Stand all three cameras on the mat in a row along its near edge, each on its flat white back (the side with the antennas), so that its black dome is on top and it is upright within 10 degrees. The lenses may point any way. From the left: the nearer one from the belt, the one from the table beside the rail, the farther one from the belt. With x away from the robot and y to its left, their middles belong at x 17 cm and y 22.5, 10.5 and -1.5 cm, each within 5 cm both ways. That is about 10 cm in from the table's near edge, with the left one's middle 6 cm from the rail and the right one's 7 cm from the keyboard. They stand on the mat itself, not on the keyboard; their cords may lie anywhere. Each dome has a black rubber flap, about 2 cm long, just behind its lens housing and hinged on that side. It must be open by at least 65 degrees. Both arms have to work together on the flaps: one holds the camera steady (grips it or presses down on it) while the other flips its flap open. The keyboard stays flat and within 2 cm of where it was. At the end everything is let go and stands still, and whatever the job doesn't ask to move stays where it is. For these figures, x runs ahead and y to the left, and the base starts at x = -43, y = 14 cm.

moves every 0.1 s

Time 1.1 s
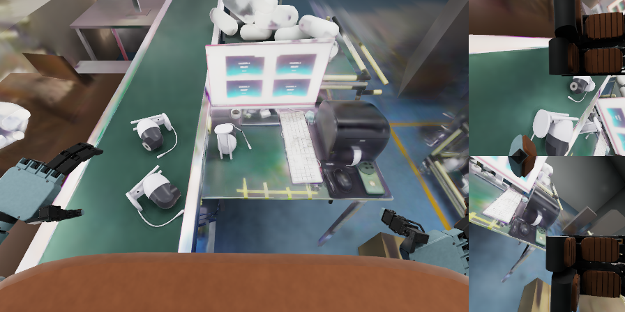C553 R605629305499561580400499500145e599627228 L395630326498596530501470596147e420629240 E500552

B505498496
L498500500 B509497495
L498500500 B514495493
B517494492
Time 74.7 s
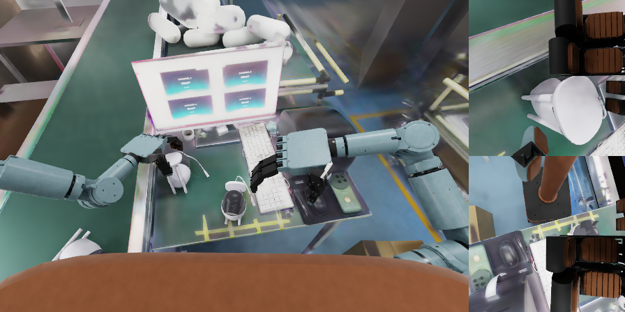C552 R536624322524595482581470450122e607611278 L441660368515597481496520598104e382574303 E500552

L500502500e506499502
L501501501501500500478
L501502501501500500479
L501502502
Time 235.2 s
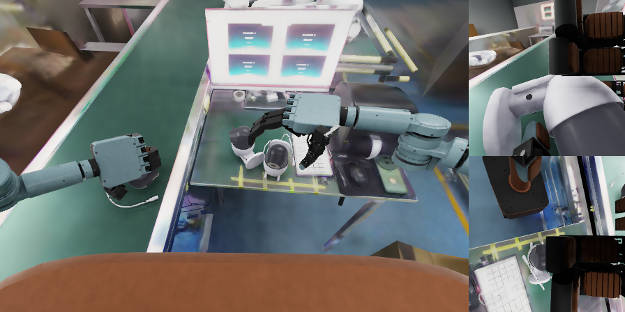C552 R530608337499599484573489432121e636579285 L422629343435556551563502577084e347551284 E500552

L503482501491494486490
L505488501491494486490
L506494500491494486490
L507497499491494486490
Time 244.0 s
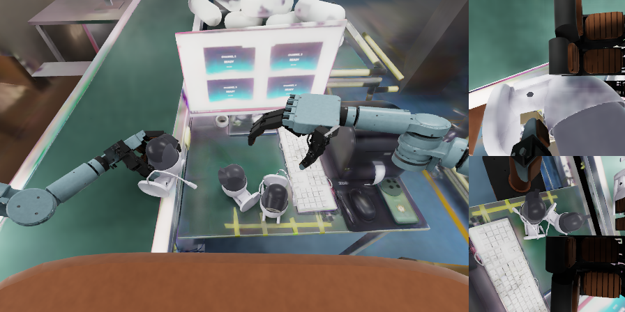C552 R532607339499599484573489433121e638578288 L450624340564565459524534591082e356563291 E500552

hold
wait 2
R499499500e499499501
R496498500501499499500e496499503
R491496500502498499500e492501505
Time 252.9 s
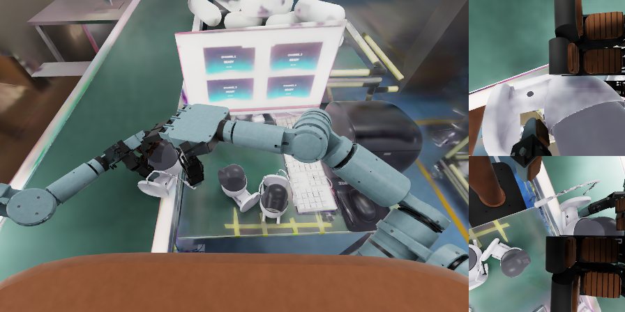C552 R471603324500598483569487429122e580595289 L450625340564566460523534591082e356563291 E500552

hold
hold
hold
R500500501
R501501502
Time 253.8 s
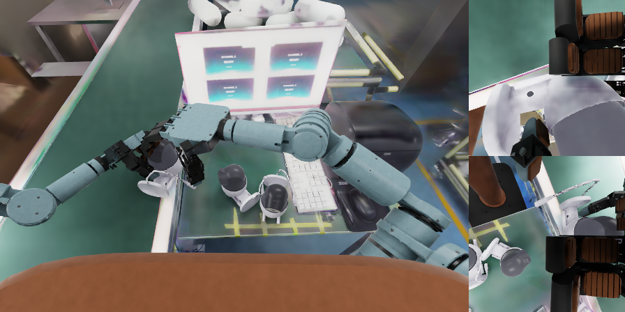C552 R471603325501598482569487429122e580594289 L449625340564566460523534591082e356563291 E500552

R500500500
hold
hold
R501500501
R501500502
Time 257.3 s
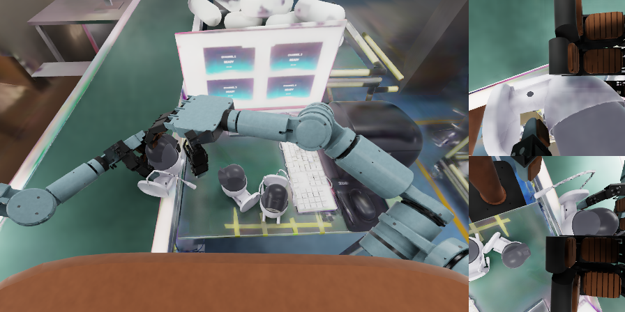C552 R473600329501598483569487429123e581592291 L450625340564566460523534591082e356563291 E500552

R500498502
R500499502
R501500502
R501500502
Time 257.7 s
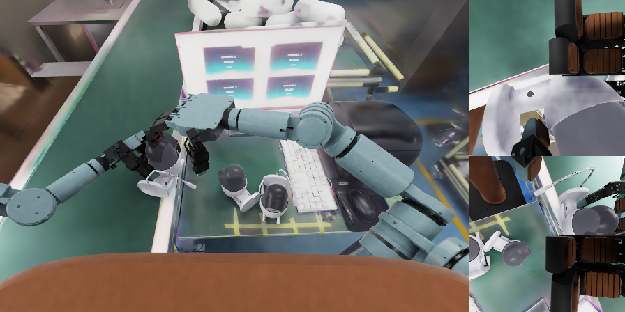C552 R473600330501598483569487428123e581592291 L450625340564566460523534591082e356563291 E500552

R501499502
R501499502
R501500502
R501500502
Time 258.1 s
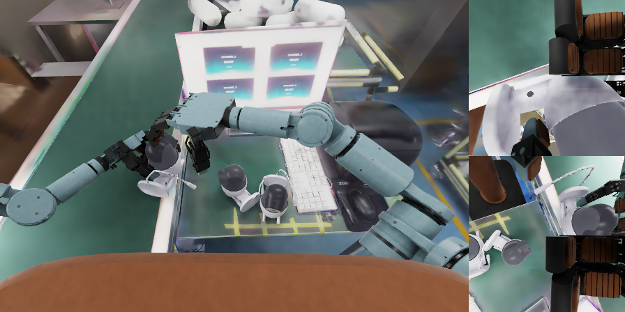C552 R474600331501598483569487429123e581592291 L450625340564566460523534591082e356563291 E500552

hold
R500500502
R500500502
R501499502
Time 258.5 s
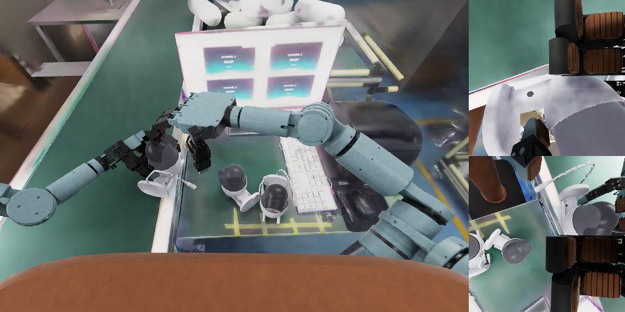C552 R474600332501598483569486428123e581591291 L450625340564566460523534591082e356563291 E500552

R501499502
R501500502
R501500502
R501499502
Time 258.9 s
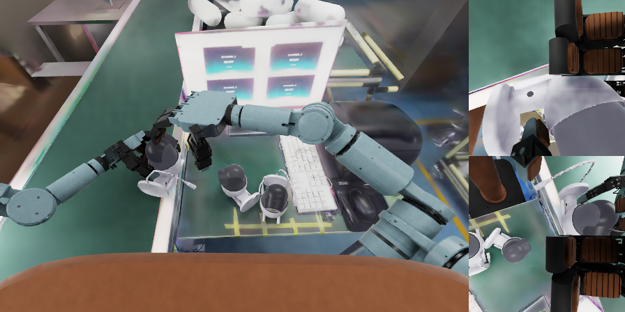C552 R474600333501598483568487428123e581591292 L450625340564566460523534591082e356563291 E500552

hold
R500500502
R500500502
R501500502
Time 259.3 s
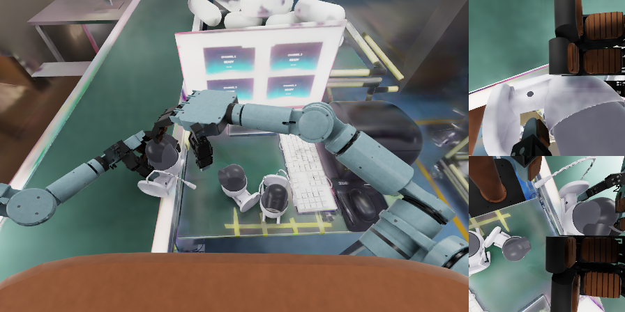C552 R475600334501598483568486428123e581591292 L450625340564566460523534591082e356563291 E500552

R501500502
R501499502
R501499502
R501500502
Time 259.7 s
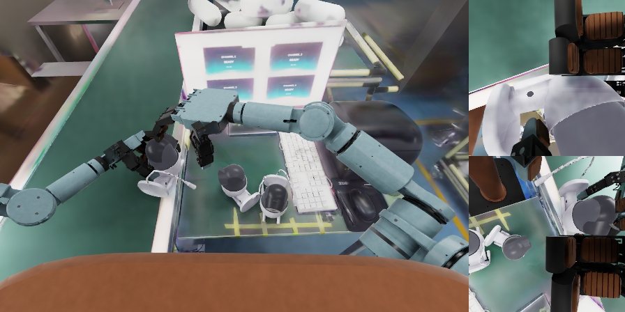C552 R475600334501598483568487428123e581591292 L450625340564566460523534591082e356563291 E500552

hold
hold
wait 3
R501494500
R503488499
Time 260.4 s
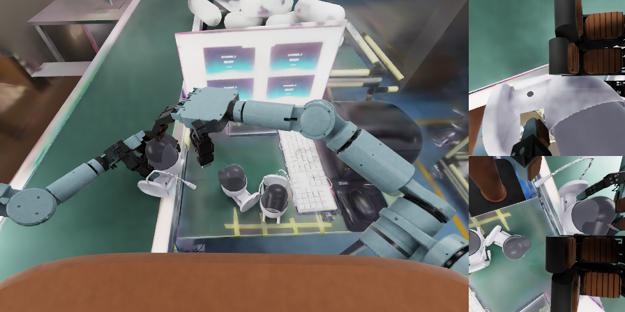C552 R475599334501598482568486428123e581590292 L450625340564566460523534591082e356563291 E500552

R504486499
R504487500
R503490500
R507495498
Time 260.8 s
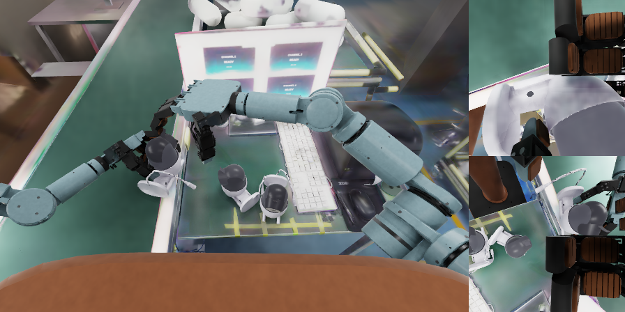C552 R477594333501598483569487429123e583588294 L450625340564566460523534591082e356563291 E500552

R511497496
R513498496
R513498496e506509497
R513498496e505510496
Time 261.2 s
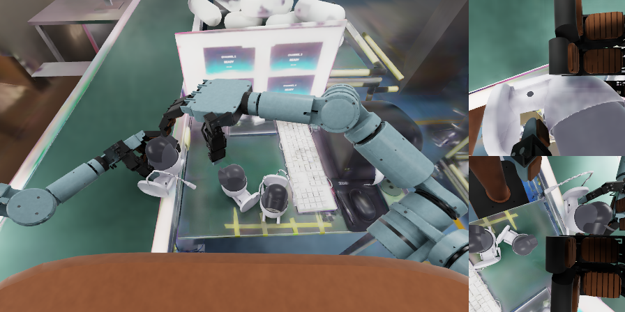C552 R483593332502599483569487428123e587590294 L450625340564566460523534591082e356563291 E500552

R512497495
R513497495
R510499497
R510499498
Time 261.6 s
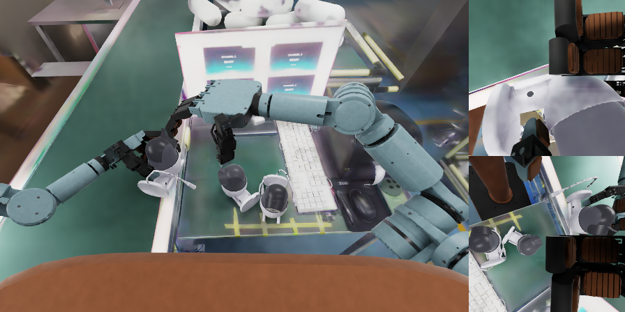C552 R487592330501599483569487429123e590592293 L450625340564566460523534591082e356563291 E500552

R512499497e502509495
R513499497e502511494
R513499496
R514500497
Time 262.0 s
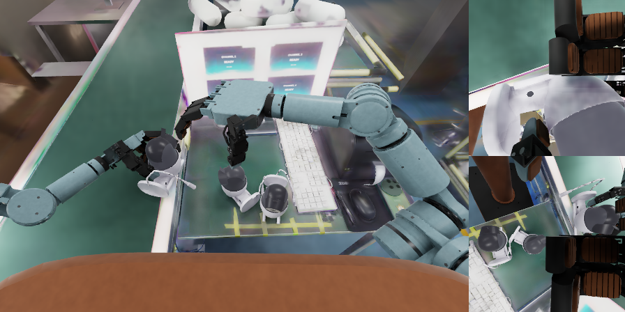C552 R493591328501599483569487428123e592595292 L450625340564566460523534591082e356563291 E500552

R514500497
R513499497
R510499498
R510501499e501507495 L497500500500501501490
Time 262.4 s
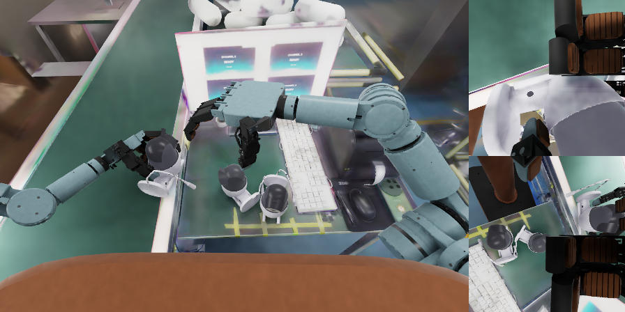C552 R498591327501599483568487428123e596597291 L450624340564566459524534591082e356562291 E500552

R512502500e502509494 L493500500500503501490
R513502499 L491500500500504501490
R514502500 L491501500500504501490
R514502500 L492501500500503501490
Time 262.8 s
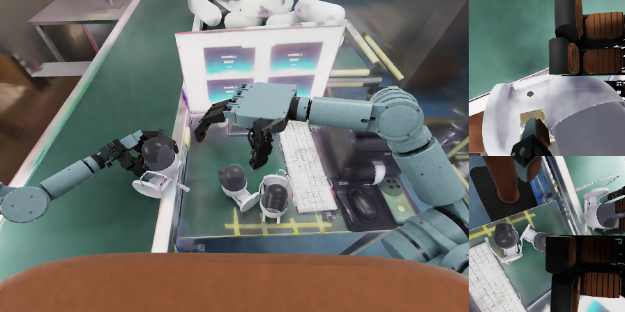C552 R503592327501598483569487428123e598600289 L447624339561566455529534589082e354560289 E500552

R514502500 L491502500500503502490
R514502500 L492501500500504501490
R510502500 L494500500
R510503501 L494501500500502501490
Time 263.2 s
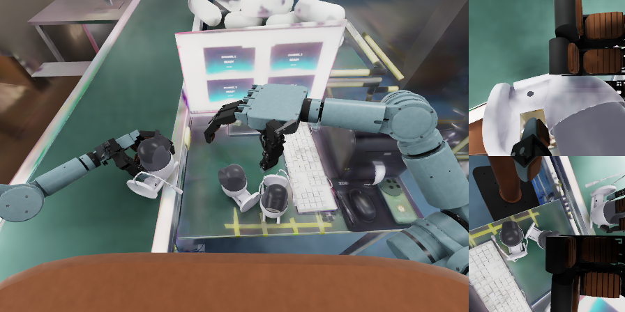C552 R508592327501598483568487428123e601601288 L444625339558566453532535588082e353559288 E500552

R512504502 L493501499500503501490
R513504502e504506495 L492501500501503501490
R514504502e504506495 L492501500500503501490
R513503502 L491501500500504501490
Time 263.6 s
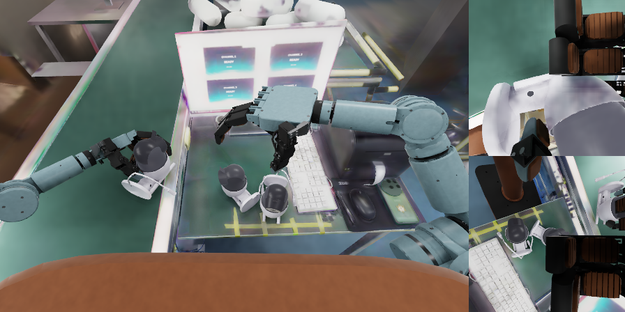C552 R514594328501599483569487428123e604603286 L441625339555567449537535586082e351558286 E500552

R513504502 L491501500501504501490
R514504502 L492501500500503502490
R511503501 L494501500500502501490
R511503501 L493501500500503501490
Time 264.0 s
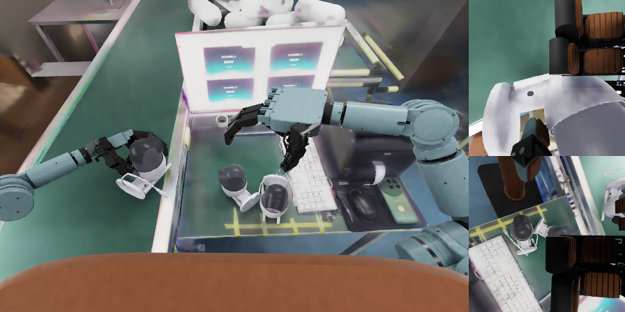C552 R519595328501599483568487428123e607605284 L438625339551567447540536584082e350557285 E500552

R513504502 L492501500500503501490
R514504502 L492501500501503501490
R514504502 L492501499500504501490
R514504502 L492501499500504501490
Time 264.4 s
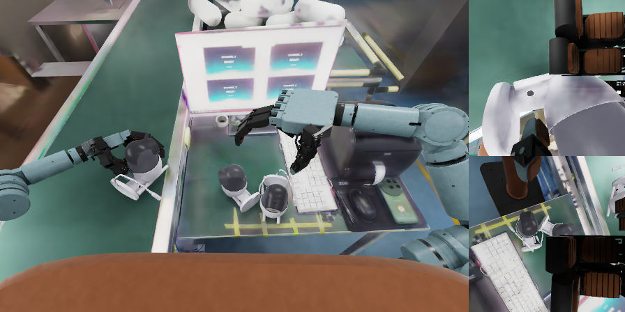C552 R525597329501599483569487428123e610606282 L435625338548568444545536582082e349556284 E500552

R513504502 L492501500501503501490
R513504502 L492501500500503501490
R511503502 L493501500500503501490
R511504502 L494501500501502501490
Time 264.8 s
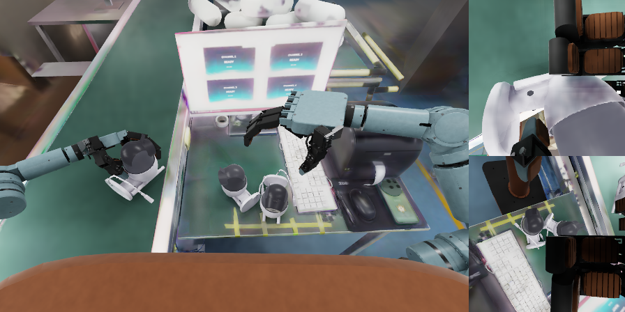C552 R530598330501599483569487428123e613607281 L432625338544569442548536580082e349556284 E500552

R513504502 L494502500500502501490
R514504502 L493502500500503501490
R514504502 L493502500500503501490
R513504501 L494502500500503501490
